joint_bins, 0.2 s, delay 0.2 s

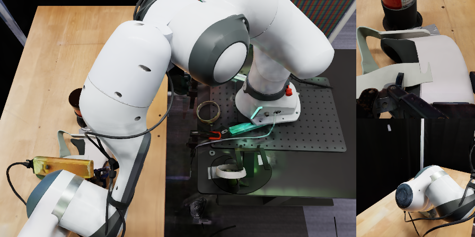R joints 31 47 16 -85 -44 91 -27, 510 277 79, 3 -74 -67, -100 0 -4, 87. Camera 232 507 860, 4 -45 -89, -100 -7 0

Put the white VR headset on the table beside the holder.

132 126 127 133 131 122 126 255
